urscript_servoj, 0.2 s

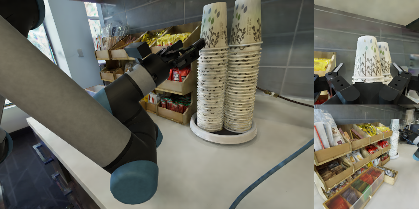R joints -226 -56 110 -262 -67 12, 601 -282 316, 85 -31 42, -34 -94 -1, 85. Camera 208 -516 327, 66 65 -38, 67 -74 -10
servoj([-3.9362, -0.9792, 1.9275, -4.5661, -1.1645, 0.2056])
rq_move(1)

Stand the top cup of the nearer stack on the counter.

servoj([-3.8786, -0.9318, 1.7062, -4.3819, -1.2156, 0.1774])
